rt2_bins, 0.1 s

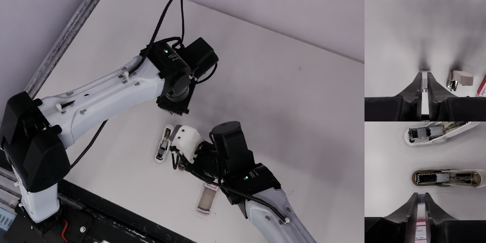R 259 30 67, 2 69 -72, 100 -6 -3, 9. L 367 125 96, 22 2 -98, 6 -100 -1, 3. Camera 143 11 759, 29 12 -95, 40 -92 1

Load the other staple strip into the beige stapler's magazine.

0 128 128 126 128 129 128 255 128 128 128 128 128 128 248
